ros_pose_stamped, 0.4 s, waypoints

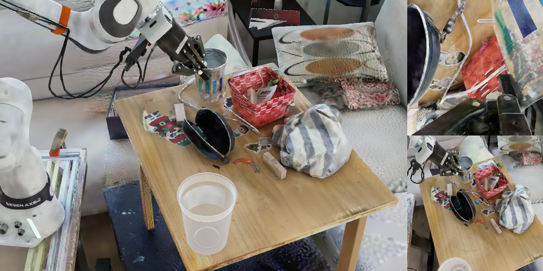R 467 175 123, 63 -15 -77, 49 84 24, 8. Camera 376 -894 867, 6 74 -66, 100 -9 -1
pose: {position: {x: 0.4674, y: 0.1753, z: 0.1231}, orientation: {x: 0.283, y: 0.896, z: 0.026, w: 0.341}}
gripper: {position: 0.0083}

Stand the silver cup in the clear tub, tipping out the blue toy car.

pose: {position: {x: 0.4304, y: 0.1468, z: 0.2207}, orientation: {x: 0.213, y: 0.919, z: -0.183, w: 0.276}}
gripper: {position: 0.0081}
